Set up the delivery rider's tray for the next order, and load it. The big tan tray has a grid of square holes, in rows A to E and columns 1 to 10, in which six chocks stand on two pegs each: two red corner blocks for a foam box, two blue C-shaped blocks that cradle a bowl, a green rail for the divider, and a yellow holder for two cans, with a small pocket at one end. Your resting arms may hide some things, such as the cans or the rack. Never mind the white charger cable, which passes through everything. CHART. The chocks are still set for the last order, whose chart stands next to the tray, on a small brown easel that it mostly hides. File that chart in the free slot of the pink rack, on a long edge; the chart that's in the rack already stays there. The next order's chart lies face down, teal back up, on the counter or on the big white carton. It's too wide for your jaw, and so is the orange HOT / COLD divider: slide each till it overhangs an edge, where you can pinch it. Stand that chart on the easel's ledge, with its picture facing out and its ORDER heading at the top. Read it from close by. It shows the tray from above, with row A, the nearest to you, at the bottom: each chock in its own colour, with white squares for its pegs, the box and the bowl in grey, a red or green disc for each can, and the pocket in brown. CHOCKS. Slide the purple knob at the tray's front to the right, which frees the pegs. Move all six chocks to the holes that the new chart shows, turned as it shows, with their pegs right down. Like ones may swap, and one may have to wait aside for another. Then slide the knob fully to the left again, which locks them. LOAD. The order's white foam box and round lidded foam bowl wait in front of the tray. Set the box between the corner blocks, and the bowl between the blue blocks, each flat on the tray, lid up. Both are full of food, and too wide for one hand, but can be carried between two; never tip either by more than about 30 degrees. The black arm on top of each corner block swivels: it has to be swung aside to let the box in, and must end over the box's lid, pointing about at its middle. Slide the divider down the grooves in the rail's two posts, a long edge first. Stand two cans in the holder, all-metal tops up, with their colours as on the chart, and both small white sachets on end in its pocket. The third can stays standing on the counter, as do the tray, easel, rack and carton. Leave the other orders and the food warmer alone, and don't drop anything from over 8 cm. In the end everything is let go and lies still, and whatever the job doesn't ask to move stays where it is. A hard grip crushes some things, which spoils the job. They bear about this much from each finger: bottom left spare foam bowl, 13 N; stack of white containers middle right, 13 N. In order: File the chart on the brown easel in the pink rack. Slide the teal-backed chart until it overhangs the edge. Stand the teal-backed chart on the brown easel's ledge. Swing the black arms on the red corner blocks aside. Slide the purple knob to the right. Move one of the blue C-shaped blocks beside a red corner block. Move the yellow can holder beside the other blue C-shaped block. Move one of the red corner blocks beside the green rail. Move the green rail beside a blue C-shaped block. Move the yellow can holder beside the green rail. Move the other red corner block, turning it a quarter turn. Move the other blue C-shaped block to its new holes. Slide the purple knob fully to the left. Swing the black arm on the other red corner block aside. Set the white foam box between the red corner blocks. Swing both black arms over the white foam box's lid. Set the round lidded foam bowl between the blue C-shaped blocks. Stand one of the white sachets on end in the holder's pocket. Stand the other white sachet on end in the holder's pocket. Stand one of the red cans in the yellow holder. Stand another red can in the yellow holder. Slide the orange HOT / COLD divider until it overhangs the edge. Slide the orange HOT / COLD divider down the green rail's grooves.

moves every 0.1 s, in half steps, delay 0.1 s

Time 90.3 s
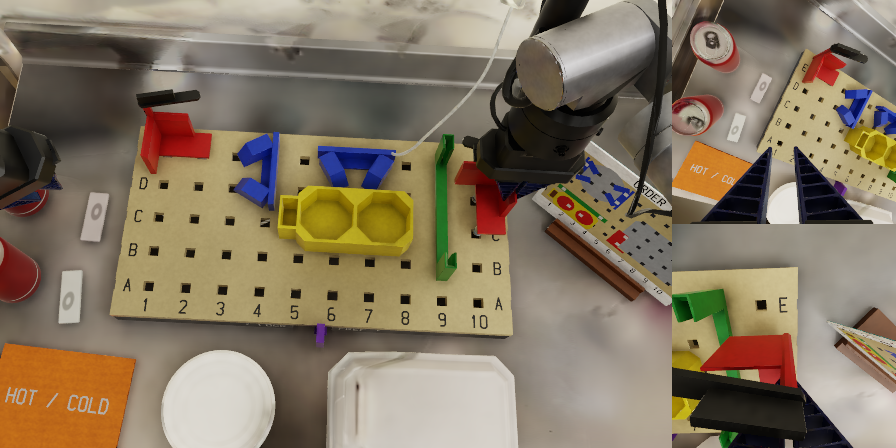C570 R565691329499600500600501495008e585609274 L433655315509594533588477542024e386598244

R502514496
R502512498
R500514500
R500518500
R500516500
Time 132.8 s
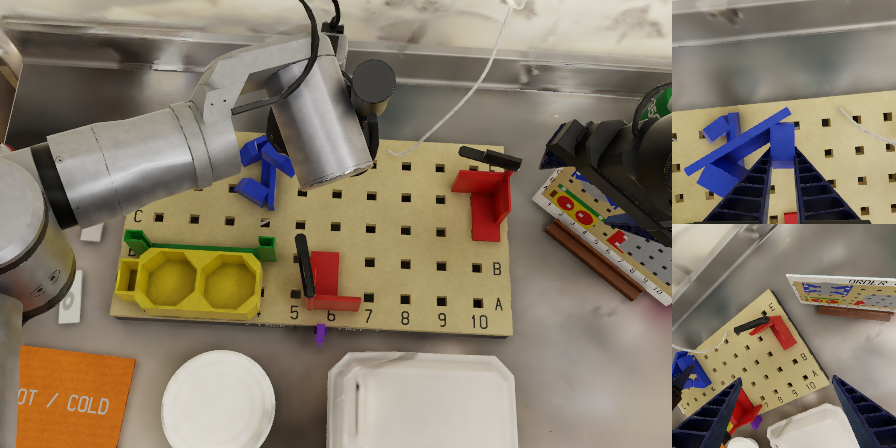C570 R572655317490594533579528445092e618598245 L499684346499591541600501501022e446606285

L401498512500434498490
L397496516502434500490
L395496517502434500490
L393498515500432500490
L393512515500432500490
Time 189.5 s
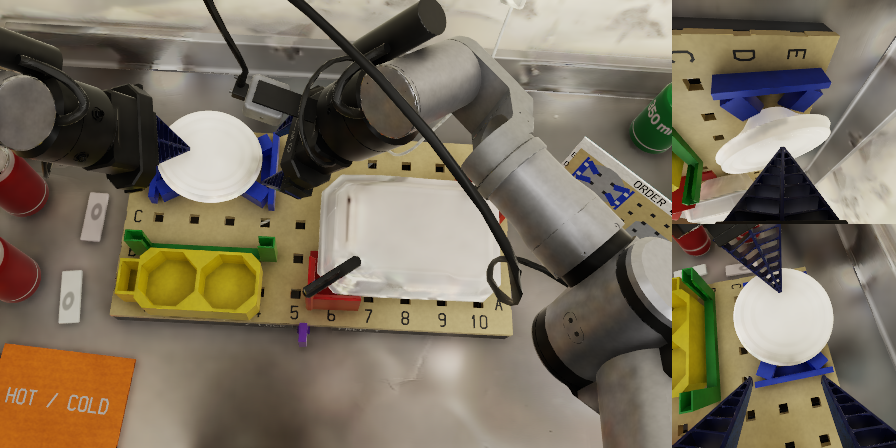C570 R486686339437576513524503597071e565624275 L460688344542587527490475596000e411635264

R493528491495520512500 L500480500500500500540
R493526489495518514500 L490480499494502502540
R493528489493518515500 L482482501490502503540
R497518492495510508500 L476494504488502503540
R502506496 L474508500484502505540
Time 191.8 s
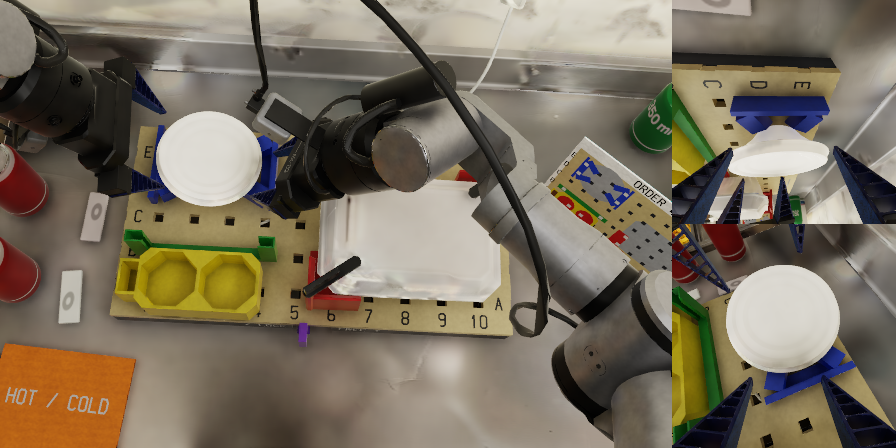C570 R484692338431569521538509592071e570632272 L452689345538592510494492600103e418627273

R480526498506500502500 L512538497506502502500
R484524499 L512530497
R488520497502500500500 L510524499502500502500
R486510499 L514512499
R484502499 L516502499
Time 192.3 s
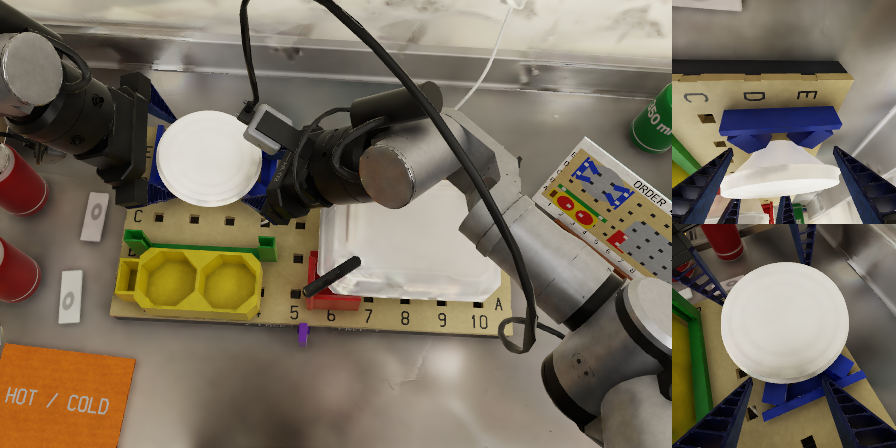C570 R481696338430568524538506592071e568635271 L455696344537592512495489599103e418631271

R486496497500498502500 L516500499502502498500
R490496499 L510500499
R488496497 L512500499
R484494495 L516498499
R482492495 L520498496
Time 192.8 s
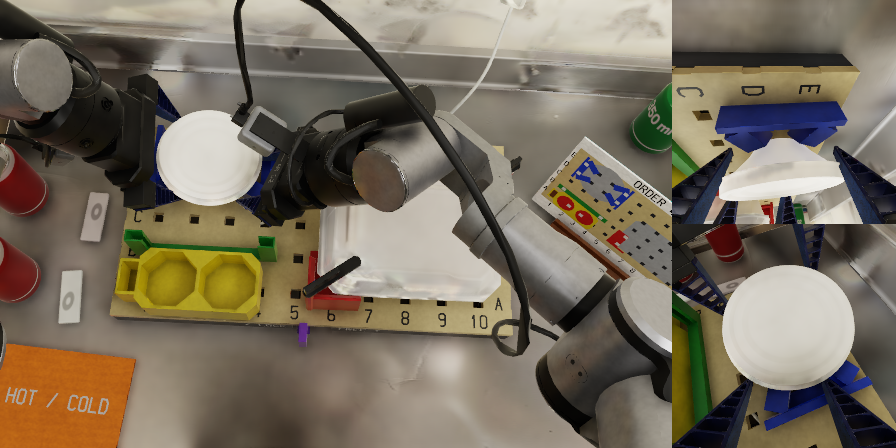C570 R479696338430568524538507592071e567635271 L457697344537592513495488599103e418632271

R482492495 L518498497
R484492495 L518498497
R484492495 L518498497
R484492495 L516498497
R484492495 L516498497
R484492495 L516498497
R484492495 L516498497
R484492495 L516498497
R484492495 L518498497
R484494495 L518498495
R484494495 L516498495
R484492495 L516496497
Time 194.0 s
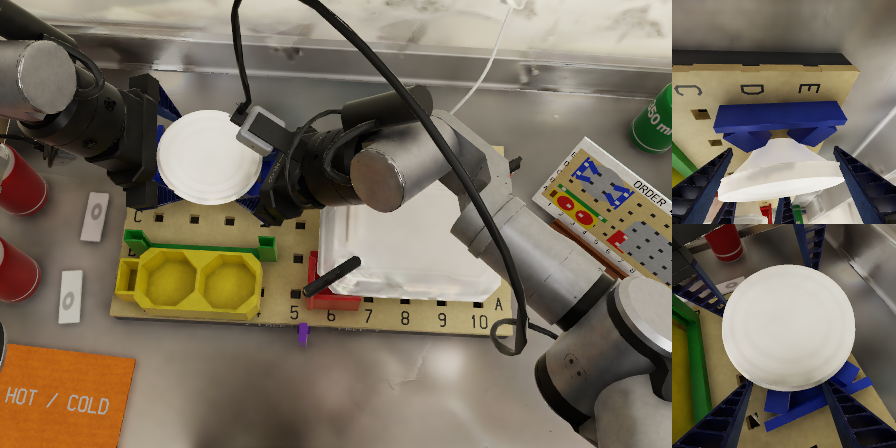C570 R479696338431568524538507592071e567635271 L457697345536592513494488599104e419632271

R484492495 L516498497
R484490495502496498500 L518496497499504492500
R486486495502496494500 L520496496499504488500
R486482495502498494500 L520496496499502486500
R486480497503498494500 L520494498501502486500
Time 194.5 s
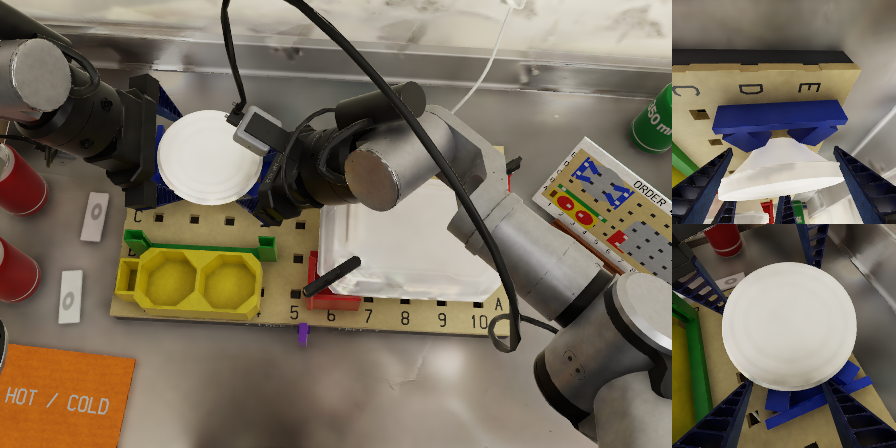C570 R480696337434571523538505592071e566633272 L457697344540591513495488599104e419632271

R488480497503496494500 L520494498501502486500
R488480497503496494500 L520494498501502486500
R488482499503498492500 L522496498501502488500
R488484499501498492500 L522496498499502488500
R486488497 L518496499499502490500
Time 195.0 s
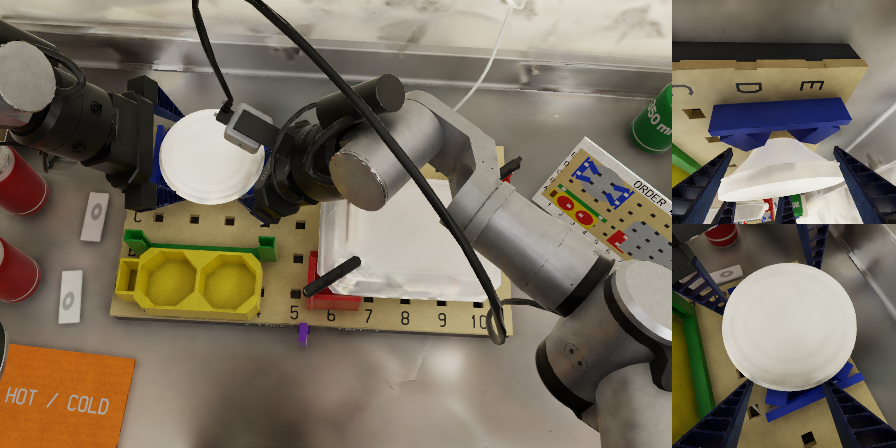C570 R481694337440577524538501592071e565630273 L459697344548587514494488599104e418633270

R484490497 L516494499500502494500
R486492497 L518492499
R486492497 L518490499
R486492497 L518490499
R484492497 L516492499
R484490497 L516492499
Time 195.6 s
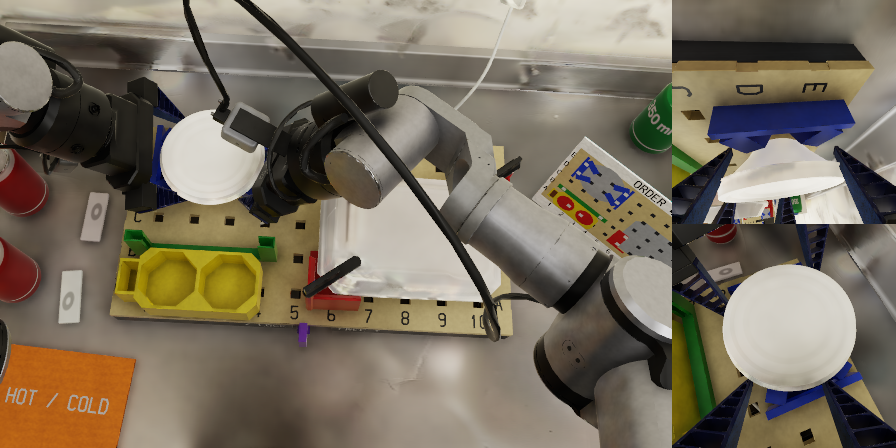C570 R481694337441577524538501592071e565629274 L459697344549586513494488599104e419634270

R484490497 L516492499
R484490497 L516492499
R484490497 L516492499
R484490497 L516492499
R484490497 L516492499
R484490497 L516492499
R486496497 L518496499
R486500497 L518502499
R486506497 L518506499
R484506495 L516506497
R484502495 L516502497
R484498495 L516500497
R488498497 L510500495
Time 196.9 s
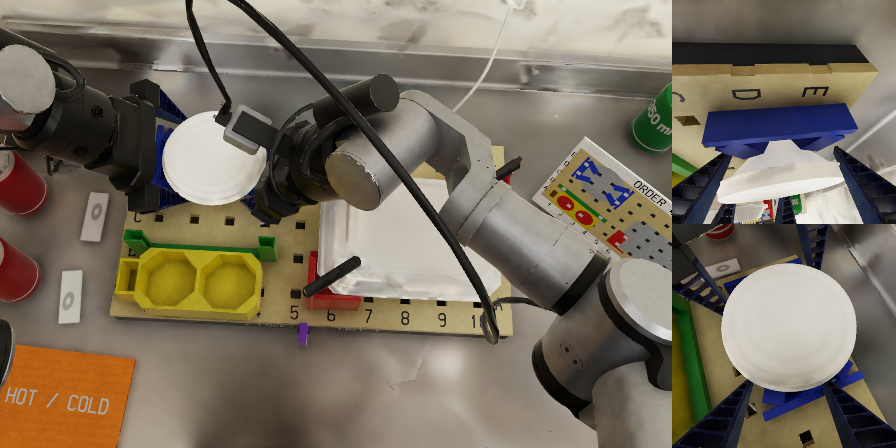C570 R481696338441577524538500592071e565630273 L459699345549586514494488599104e419634270

R494500498 L504500496500500498500
R500500498500500500500 L500500496
R504502500 L494502495
R508500501 L488500495
R510500501 L482500497
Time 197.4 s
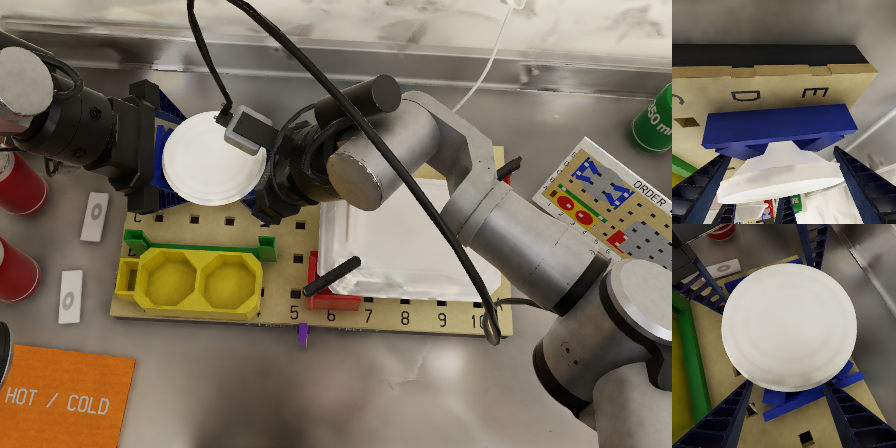C570 R481696338440577524538500593071e566630273 L458699344550586514494487599104e418634270

R514488497 L480484500
R517478491 L482468499
R523458488 L482446497
R527444486 L477434494
R515462493 L486458497
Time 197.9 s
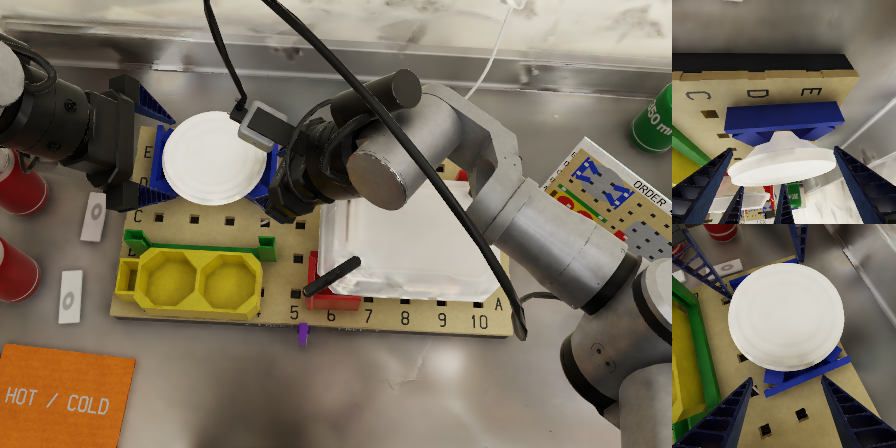C570 R487688336441577524538501592071e571628273 L453690343550586513494488599104e415632269

R502484498 L498486500
hold
hold
hold
hold
R520486496494510498500 L500470498500502502460
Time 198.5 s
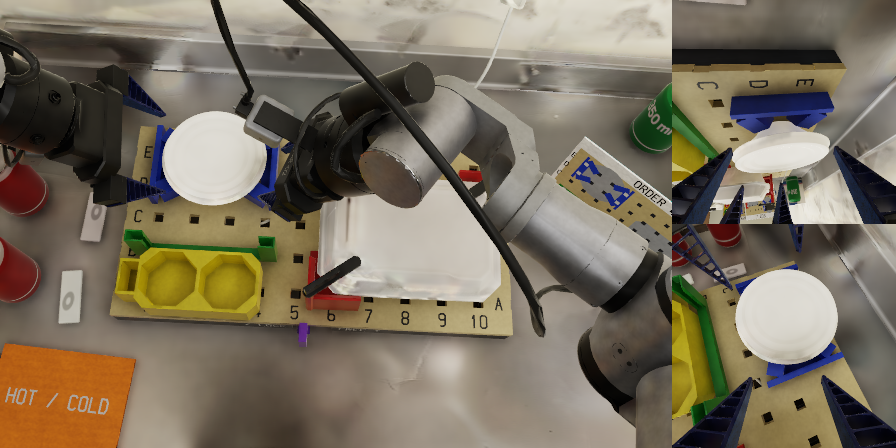C570 R487686335440577524538500593071e575626273 L452689343550586514494488599104e412630268

R538474493488520499500 L498444496502502502460
R555468489486526497500 L491430491516508505460
R563470485484530497500 L486434477527514510476
R567472486484532497500 L483460467531516514488
R567474485484532497500 L483478467531518514500
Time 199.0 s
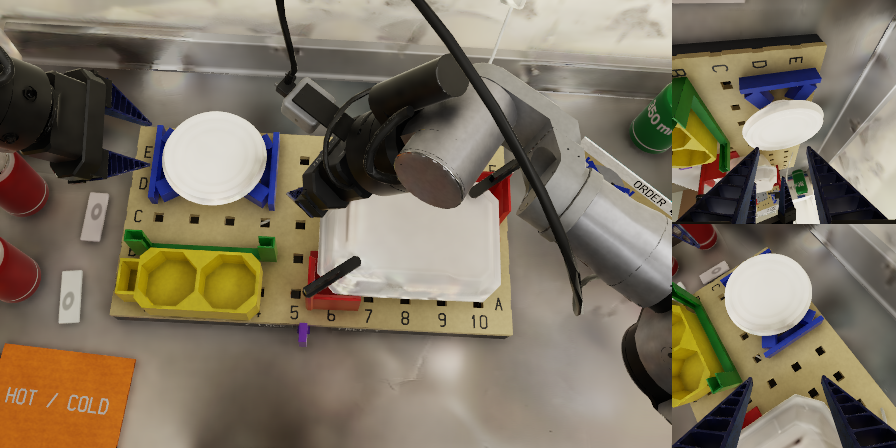C570 R502679332449582527561512579071e584621272 L450675339546586523503472596047e404630261

R569476482484532497500 L481496463529518516500
R567476485484532499500 L481500465529516516500
R567476485484534499500 L481508463530518518500
R569476484486534499500 L481512465530518518500
R569476482488534499500e536492479 L481516465528516520500
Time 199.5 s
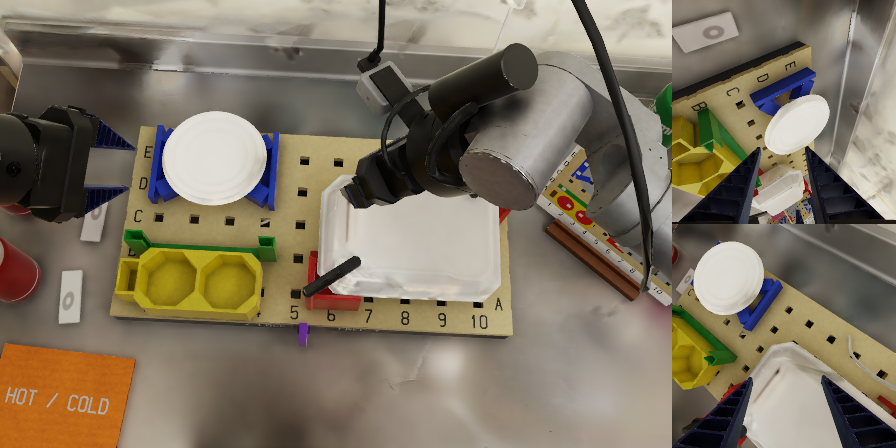C570 R520673329459586529582522553071e595616267 L445676330538584539523450583047e393632244

R569476482486536499500e534492477 L481518463528516520500
R567476485488534499500 L483518463528516520500
R569476486490534499500 L481522463526514522500
R569476484490536499500 L481522463524516524500
R569476484490536499500 L483522463524516524500
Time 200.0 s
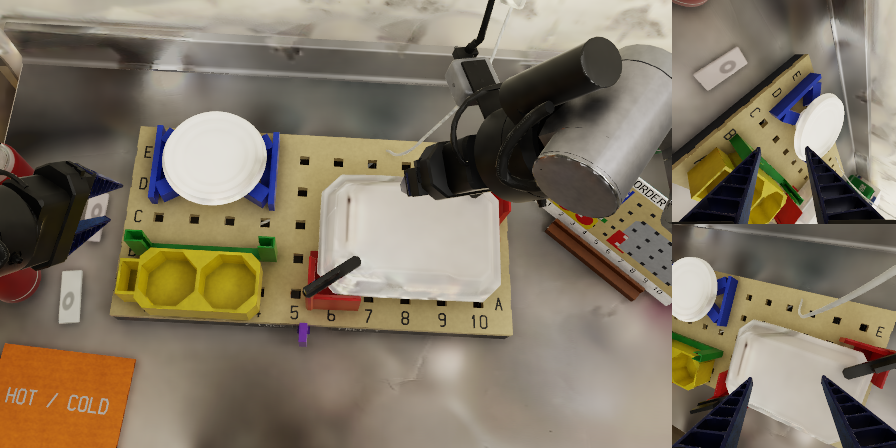C570 R539666324470590531595525520071e604611261 L440681321529579555545438564047e388634226

R569476484490536499500 L483520463524514524500
R571476484490538501500 L485522461522514524500
R569476484492538501500 L483522463522514524500
R569476484494536498500 L483522463522512524500
R569476482494536498500 L483522461520510526500
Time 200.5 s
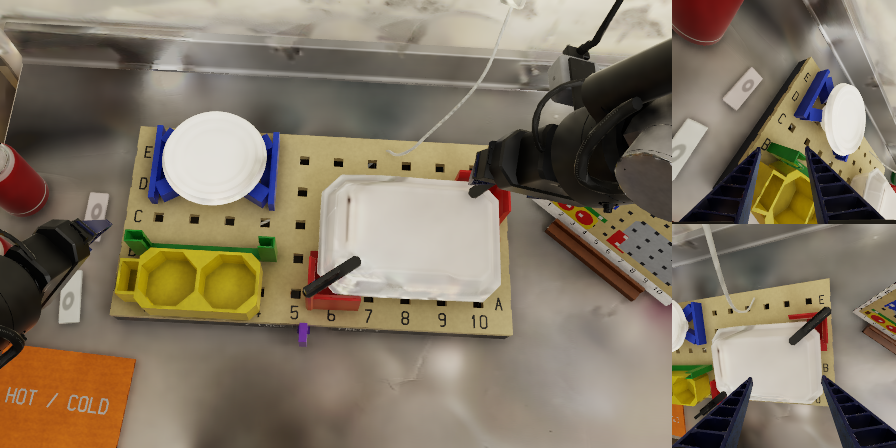C570 R557660320481593532595525484071e612605254 L435687312518570569567440544047e388635208

R571476484494538500500 L485522461520512528500
R565478485496534500500e521488468 L487524461518512529500
R561480487498532500500e520490472 L487526461518510527500
R534490493498518500500 L487526461518510529500
R510498497 L485528459516508529500
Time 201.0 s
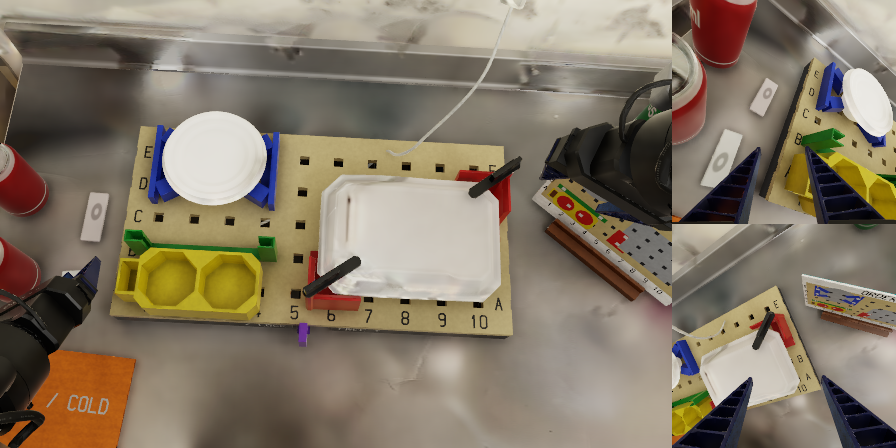C570 R572654317490594533587524457071e617601247 L430692303507559580586455525047e396639190

L485526461514506529500
L483526461515506531500
L483528461515506531500
L483532459513504531500
L483534459511504533500
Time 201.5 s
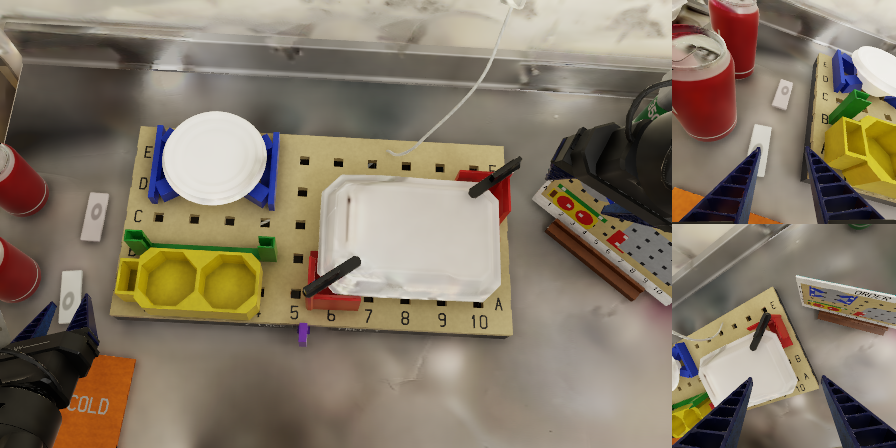C570 R572655317490594533587524457071e617601247 L425697294497547588597479514047e412643173

L481538459511502533500
L483548465510502527500
L484556471508500521500
L487536483503498512500
L493514493
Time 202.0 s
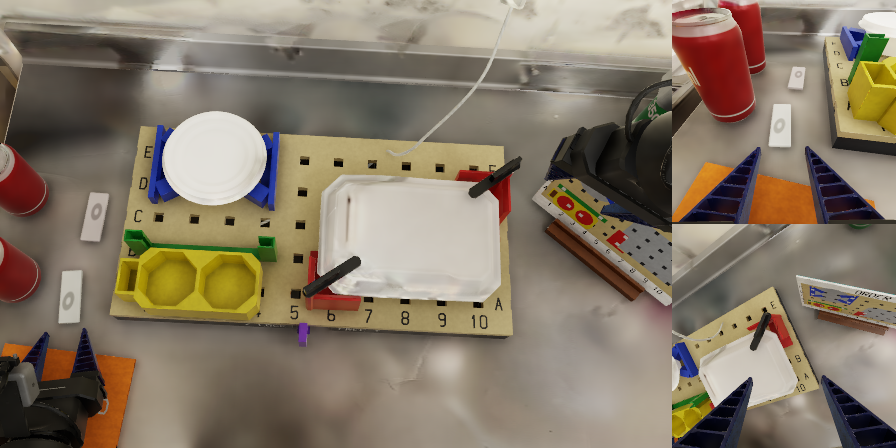C570 R572655317490594533587524457071e617601247 L422708287489537592599499512047e432647165

hold
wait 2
L497502514500504502500
L496506526500506502500
L496506530
L497502516
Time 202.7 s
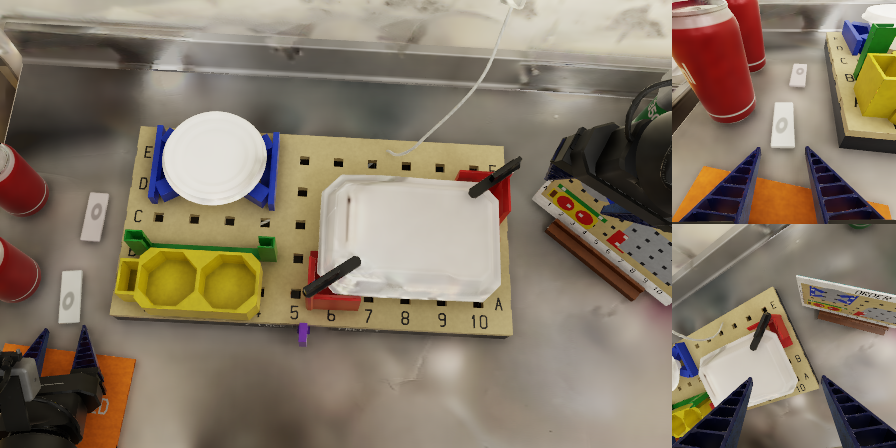C570 R572655317490594533587524457071e617601247 L421708291491537592600501510047e430649167

L499502514500504498500
L499504516
L499504516
L501506514500502500500
L503506510
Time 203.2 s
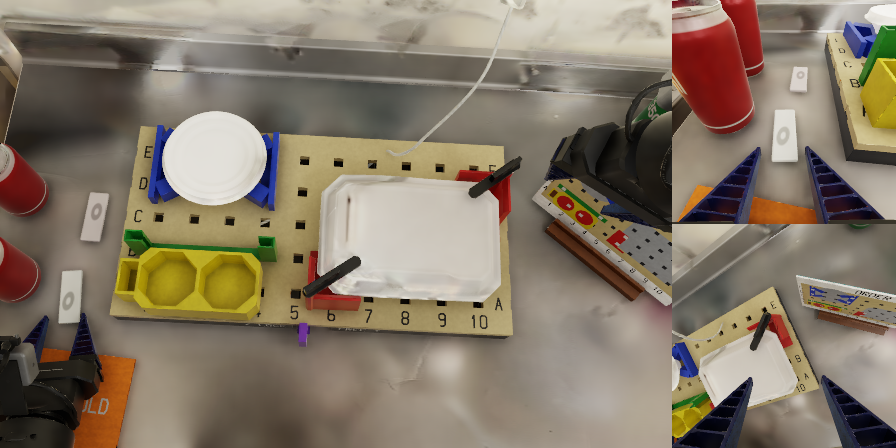C570 R572655317490594533587524457071e617601247 L420709294493537592600501508047e427651170

L502508506
L502512502
L502510502
L500504502500500500460
L500500502500502500460
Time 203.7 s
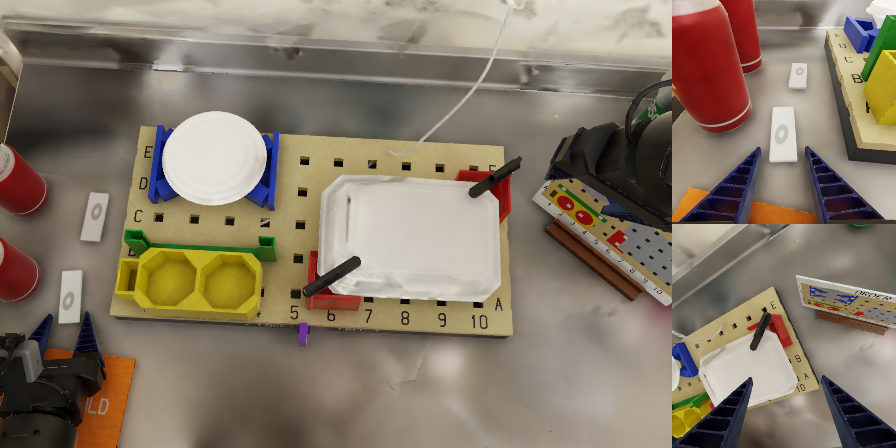C570 R572655317490594533587524457071e617601247 L421711295493538592600500507032e426652171

L500500502500502500468
L500500502500500500475
L500500502500500500475
L500500502500500500475
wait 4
L500474502500498498490
L500448504500498494490
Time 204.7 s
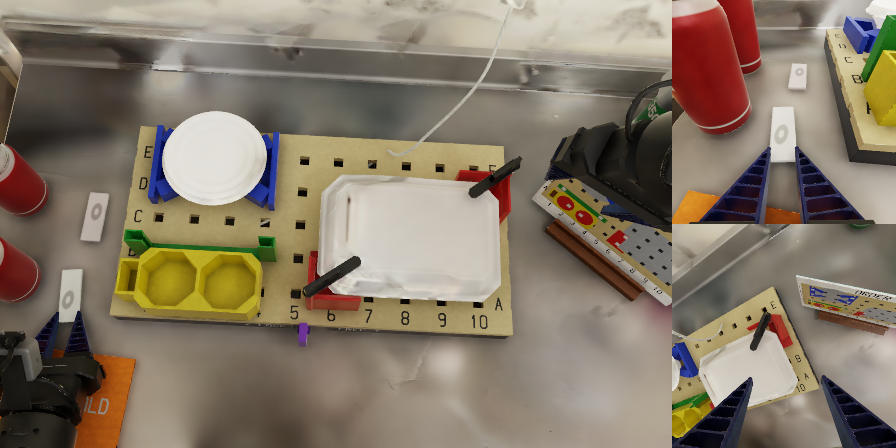C570 R572655317490594533587524457071e617601247 L420710295492538592600500508026e422651173

L506442530496490470490
L506450552490480449490
L515446565485478443490
L517446565481478443490
L523440560479478445490
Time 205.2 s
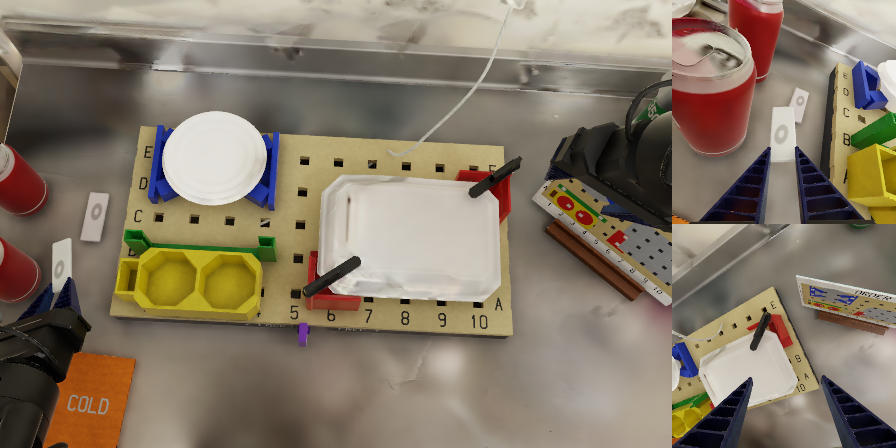C570 R572655317490594533587524457071e617601247 L422698306496553585587460529026e405647186

L527440556476478448490
L532440548470478450490
L532438544466476455490
L533436533464476457490
L532438525461476459490
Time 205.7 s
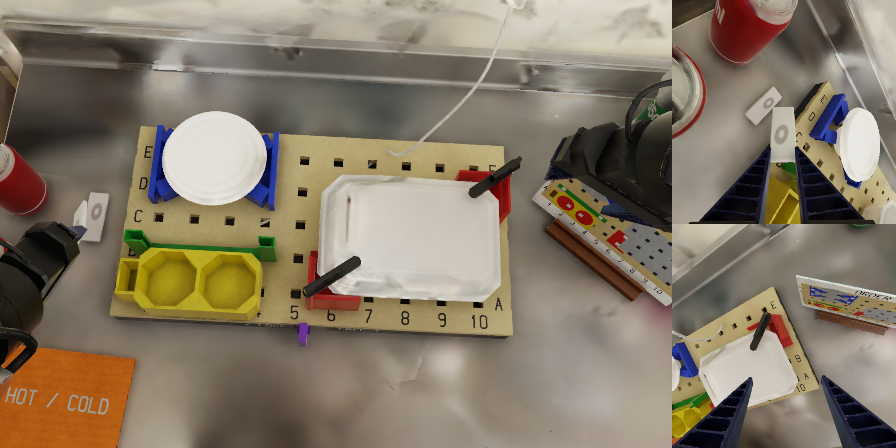C570 R572655317490594533587524457071e617601247 L431685316510577564552442562026e393643215

L533440513455476464490
L534440503453476466490
L533444489451476470490
L534452477448476472490
L533464459444478474490e497438560
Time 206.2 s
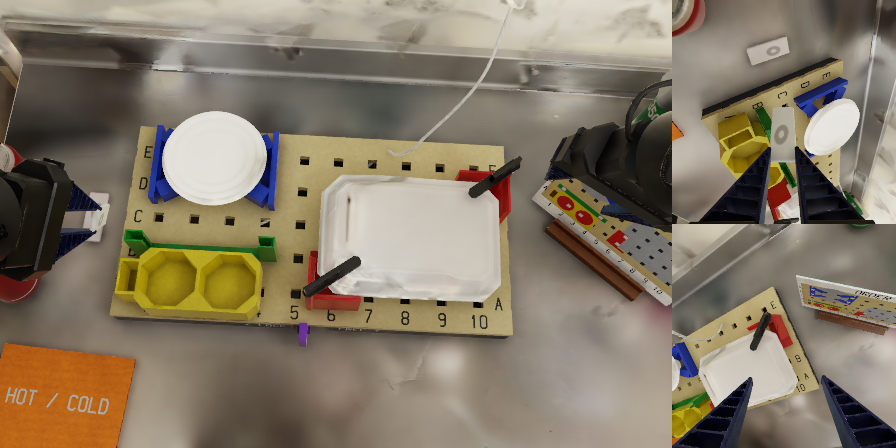C570 R572655317490594533587524457071e617601247 L441671313526593527518468593026e393635241

L532476445442480477490e491438541
L518514454457484485490
L513544465471490492490
L508534477484496495490e496498494
L501512492e492488497
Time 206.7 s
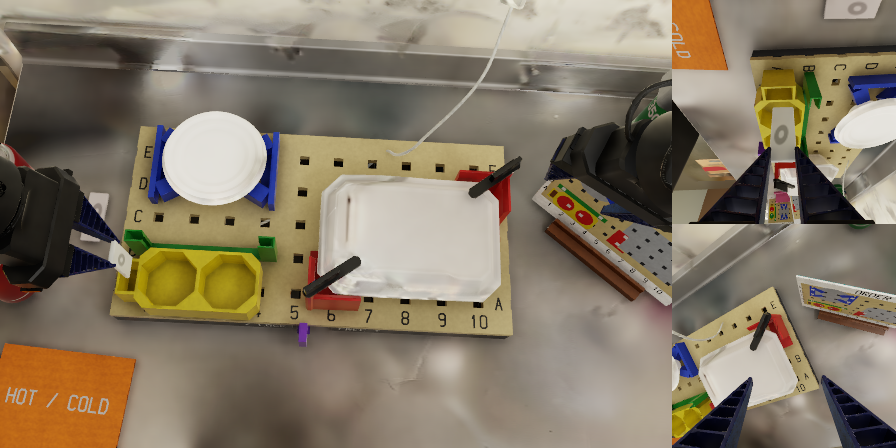C570 R572655317490594533587524457071e617601247 L447673302538593498505500600026e393629248

L496502500
hold
hold
L500514498
L498528496
L496530496e487486489
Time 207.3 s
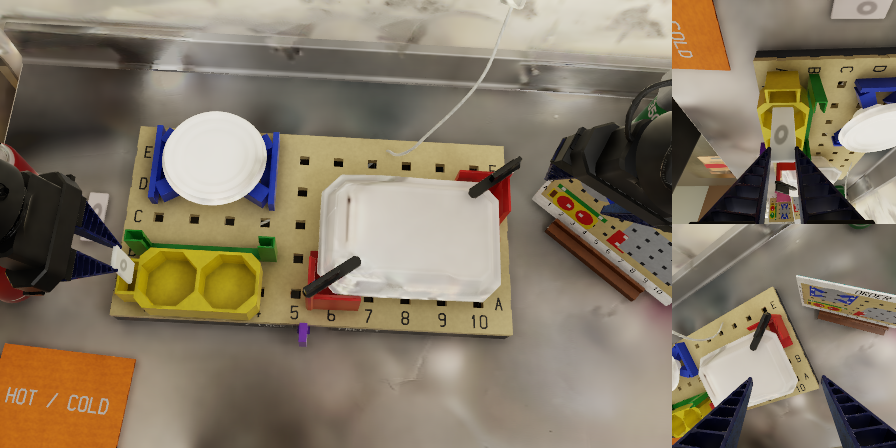C570 R572655317490594533587524457071e617601247 L446676302537593498504500600026e392628247

L498522498e485476491
L496520498
L500520498
L498524498
L498526498e496496494
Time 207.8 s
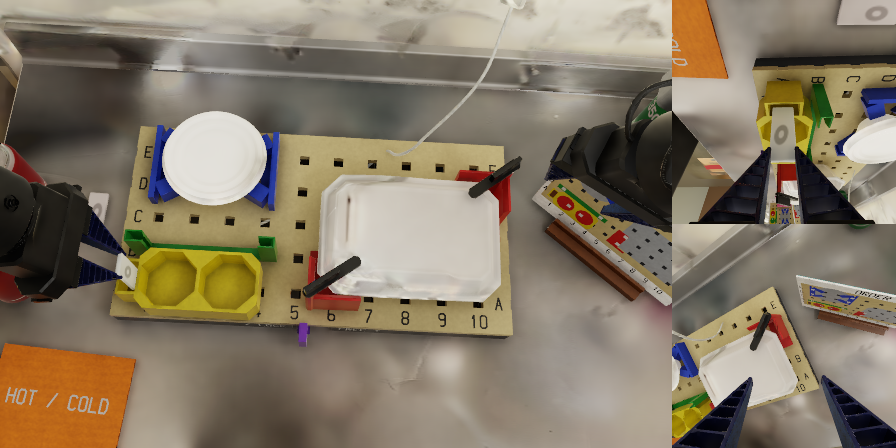C570 R572655317490594533587524457071e617601247 L446681302537593498505500600026e390626245

L500524498e494492495
L498518496
L498514498
L498516500
L500516502
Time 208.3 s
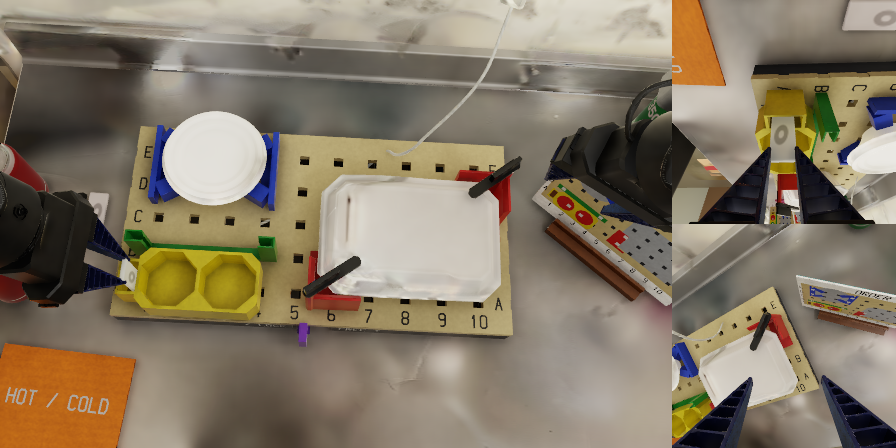C570 R572655317490594533587524457071e617601247 L446685302537593498504500600026e390626244

L500514502
L500508502
L500504500
hold
hold
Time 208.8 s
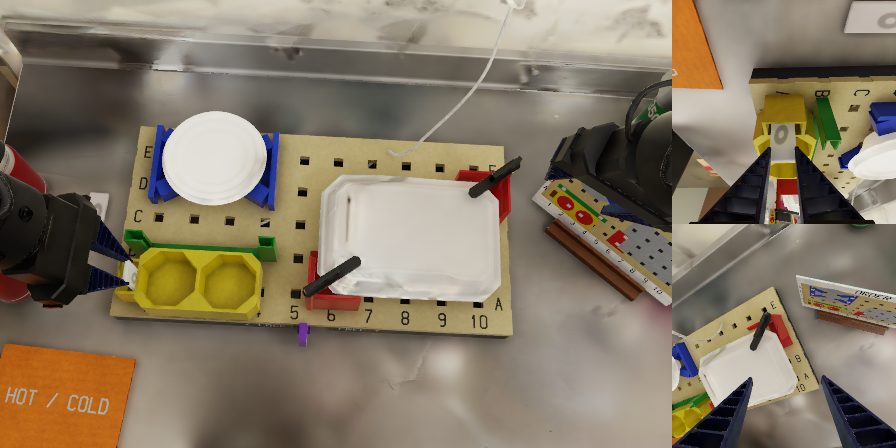C570 R572655317490594533587524457071e617601247 L446687302538593498504500600026e390627245

L500502500500500502514
L500502500500500502512
L500502500500500500510
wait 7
L492476499
L484454499
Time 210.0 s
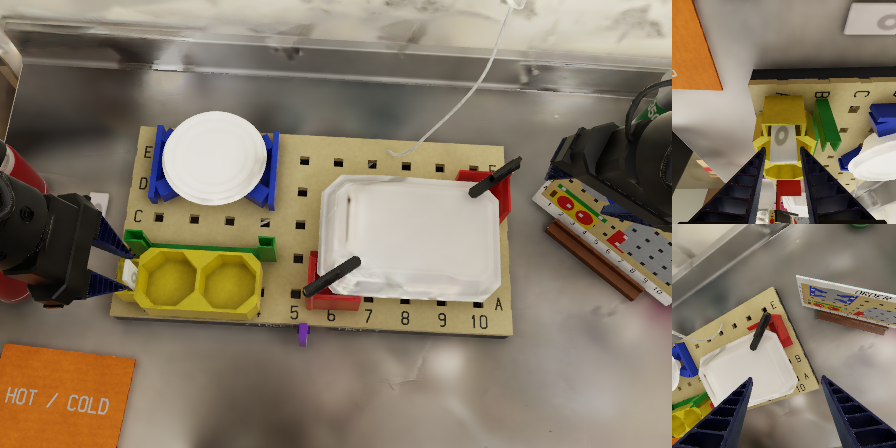C570 R572655317490594533587524457071e617601247 L445686302538593498504501600037e390626244

L479448488510520505509
L486450473519540510509
L485476469521550514505
L484500473521556514500e487470485
L480518482519558516500e491476493
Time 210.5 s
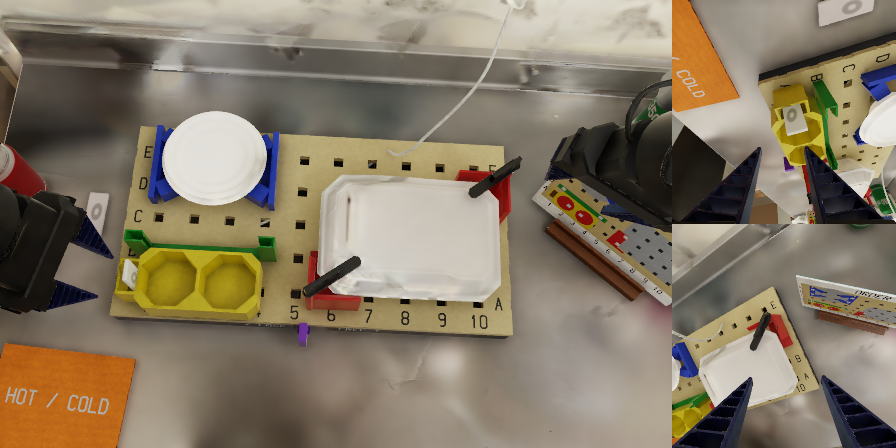C570 R572655317490594533587524457071e617601247 L441677297529596501539487591045e387620242

L479522492519558516500
L479526508517558517500
L476528520515556517500
L477530532513556517500
L473532540512558519500
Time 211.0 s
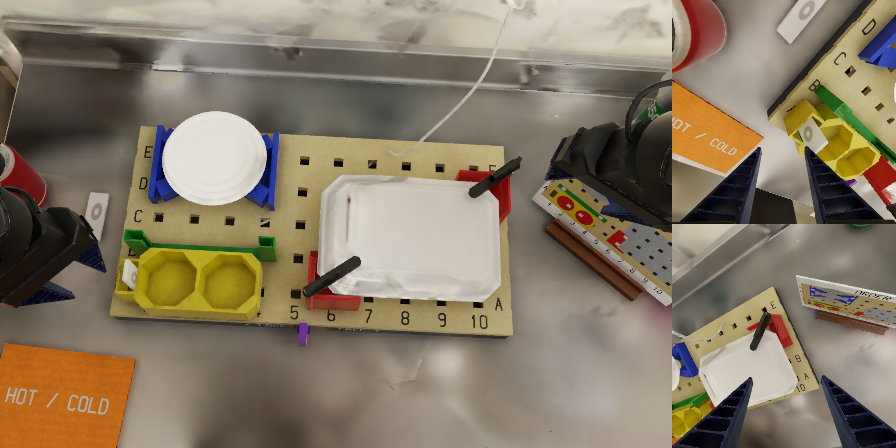C570 R572655317490594533587524457071e617601247 L434684300515599505582484555045e388619245

L472536554510558519500
L469540565509558517500e530506546
L470548573507554517500e534508549
L468554577505548518500
L480556556501532512500
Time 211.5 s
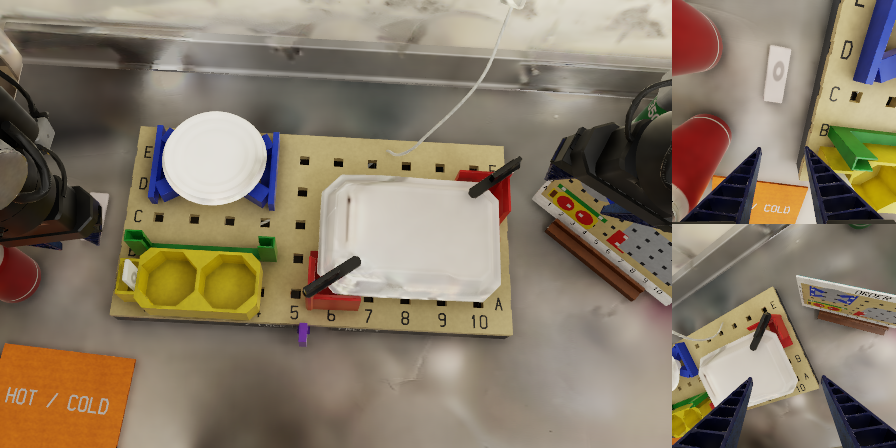C570 R572655317490594533587524457071e617601247 L427696317503600508600497503045e395622255

L485552535501518508500
L491530517500508504500
L496508504
L498498502
hold
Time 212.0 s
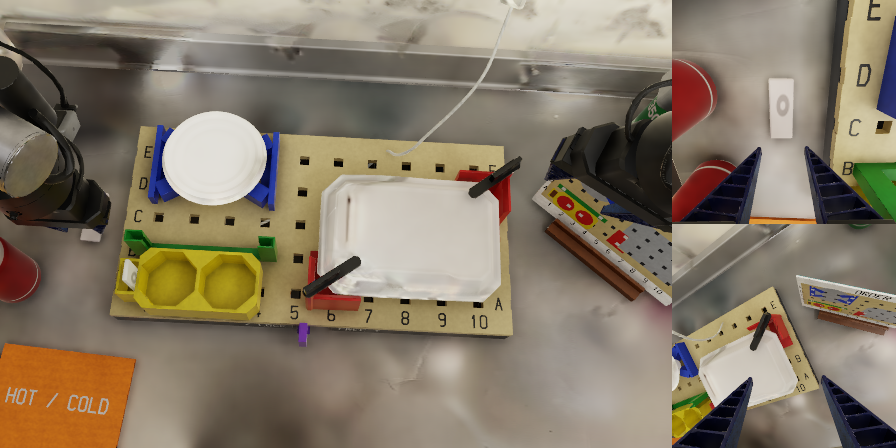C570 R572655317490594533587524457071e617601247 L425703321500600508600500496045e400626260

hold
L498512504500502502500
L498522504
L500526500500502500500
L498516500
L496516498
L498516500
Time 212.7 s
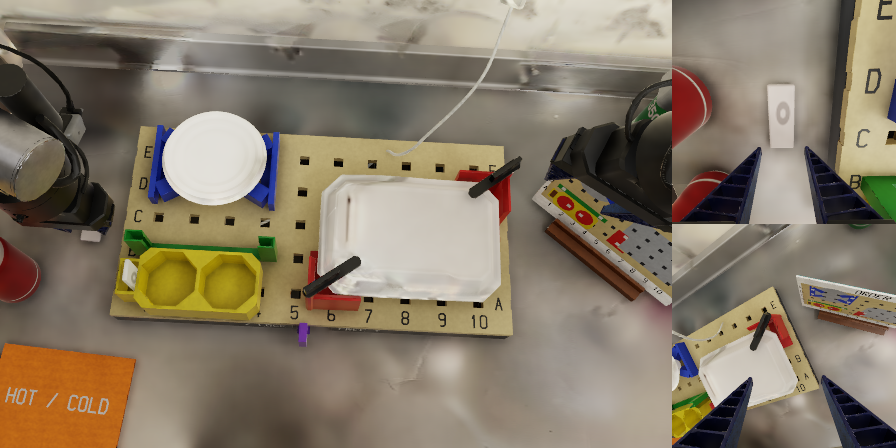C570 R572655317490594533587524457071e617601247 L425707322500600509600501495045e401628260

L498518498498502500500
L498514498
L498514498
L500514498
L500512496500500500460
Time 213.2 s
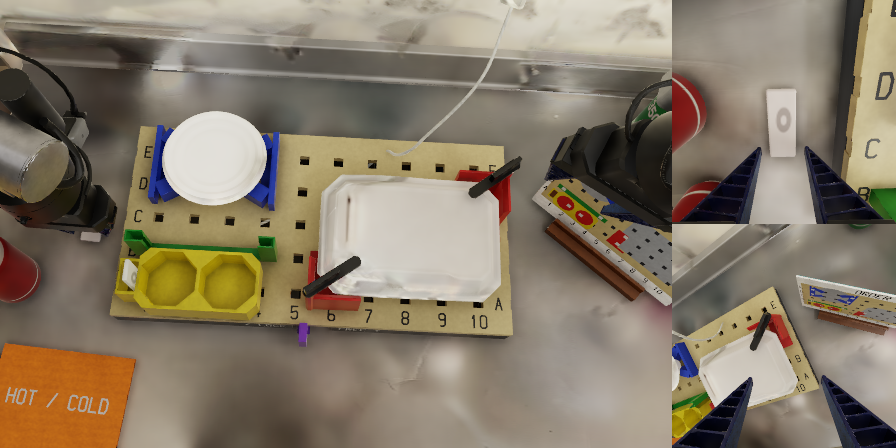C570 R572655317490594533587524457071e617601247 L425711323500600509600500494045e402629260

L498506496500500500460
L498502498500500500469
L498500498500500500475
L498502498498500500475
L500502498498500500475
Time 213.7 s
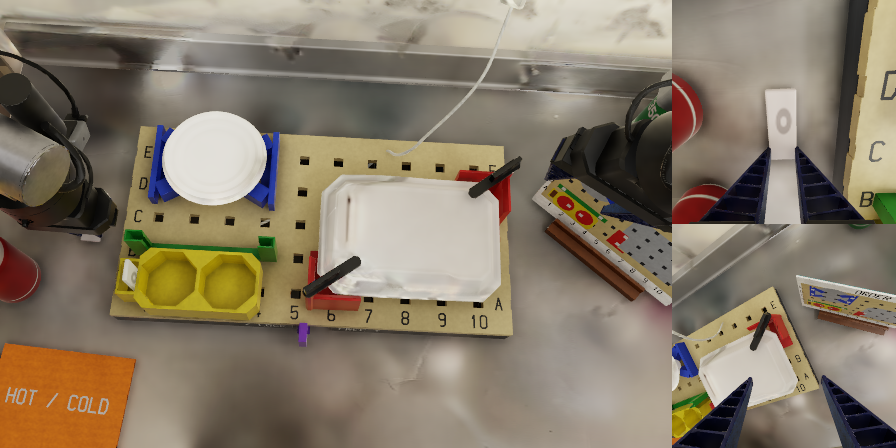C570 R572655317490594533587524457071e617601247 L424711322500600509600500494026e402629260

hold
hold
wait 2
L500476498
L500450498
L504418506504502500490
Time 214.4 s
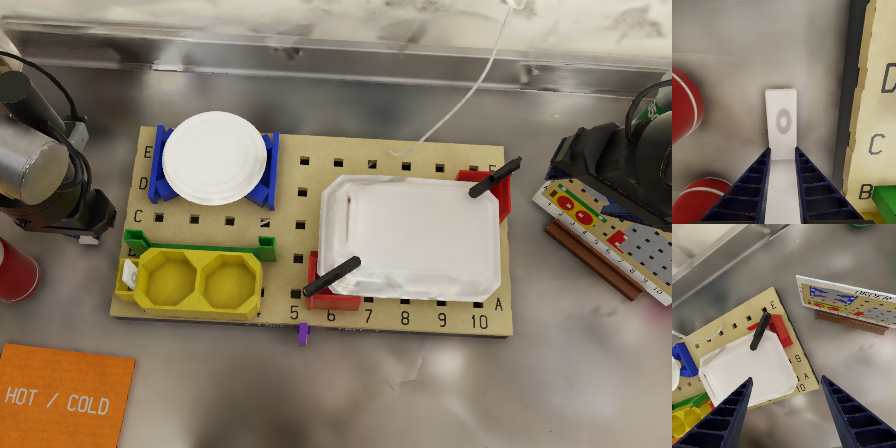C570 R572655317490594533587524457071e617601247 L424707321500600507600501494026e401627260

L510402505504504500490
L524396496502512500490
L533396489502516500490
L552408478504524500490
L566420471504530500490
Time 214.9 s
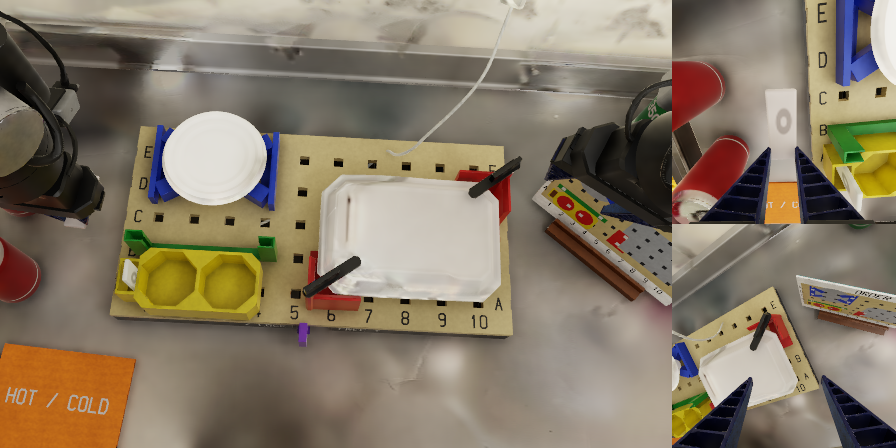C570 R572655317490594533587524457071e617601247 L430683318500600508599501483026e399617261

L577444462502536498490e501458512
L579460461502538498490e503458514
L577478458500538502490
L581486455500538500490
L582490453500540500490
